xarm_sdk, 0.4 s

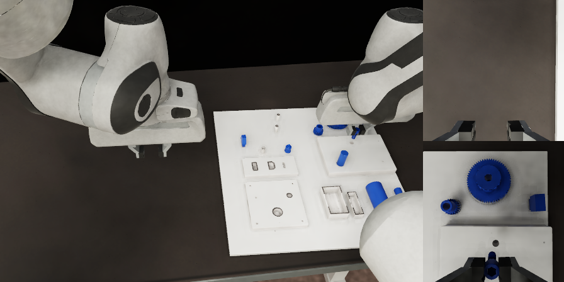R 466 -388 71, 2 1 -100, -5 -100 -1, 12. L 408 57 129, 0 0 -100, -6 -100 0, 27. Camera -98 27 708, 66 -11 -74, -14 -99 2
right.set_servo_cartesian([466.1, -387.7, 70.5, -179.4, -1.1, -2.9])
right.set_gripper_position(125)
left.set_servo_cartesian([408.1, 56.7, 128.8, 179.9, 0.2, -3.3])
left.set_gripper_position(293)

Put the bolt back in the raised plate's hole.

right.set_servo_cartesian([471.3, -392.3, 52.9, -180.0, -0.7, -3.6])
right.set_gripper_position(0)
left.set_servo_cartesian([408.1, 56.8, 128.9, 179.8, 0.2, -3.3])
left.set_gripper_position(301)
